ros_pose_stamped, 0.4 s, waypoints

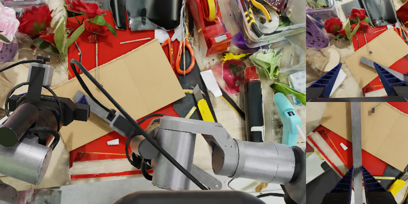R 237 19 40, 16 25 -95, 83 -55 0, 27. L 339 213 104, 56 -11 -82, -15 -99 3, 103. Camera 170 4 1009, 16 0 -99, -1 -100 0
right_pose: {position: {x: 0.2371, y: 0.0194, z: 0.0397}, orientation: {x: -0.871, y: -0.468, z: -0.132, w: 0.074}}
right_gripper: {position: 0.0272}
left_pose: {position: {x: 0.3388, y: 0.2130, z: 0.1040}, orientation: {x: 0.953, y: -0.069, z: 0.294, w: 0.035}}
left_gripper: {position: 0.1034}

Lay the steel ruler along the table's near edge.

right_pose: {position: {x: 0.1952, y: 0.0647, z: 0.0391}, orientation: {x: -0.704, y: -0.693, z: -0.113, w: 0.107}}
right_gripper: {position: 0.0122}
